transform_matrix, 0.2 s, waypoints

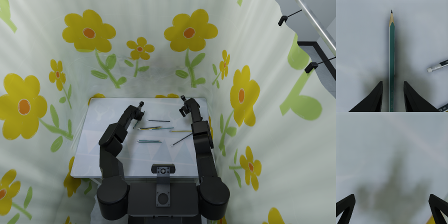R 667 -186 71, 25 -8 -97, 49 -85 20, 99. L 628 202 27, 21 -12 -97, -43 -90 2, 27. Camera -105 -10 1269, 54 -1 -84, 0 -100 1
right matrix: 0.837 0.487 0.248 0.667 0.519 -0.851 -0.083 -0.186 0.171 0.198 -0.965 0.071; gripper: 0.099
left matrix: 0.878 -0.431 0.206 0.628 -0.415 -0.902 -0.118 0.202 0.236 0.018 -0.971 0.027; gripper: 0.027

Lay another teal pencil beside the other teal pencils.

right matrix: 0.838 0.486 0.248 0.667 0.518 -0.851 -0.083 -0.186 0.171 0.198 -0.965 0.070
left matrix: 0.877 -0.434 0.204 0.628 -0.419 -0.901 -0.115 0.203 0.234 0.015 -0.972 0.022; gripper: 0.028
